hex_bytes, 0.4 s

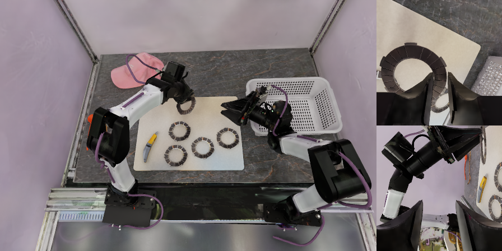R 90 736 441, -82 2 57, 3 100 0, 47. L -44 822 557, 26 80 55, 78 -51 37, 19. Camera 945, -6 89 45, 100 6 0

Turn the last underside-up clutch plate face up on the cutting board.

80780C7F17ED80180069D6FF9D944C2EB67C68EFFF
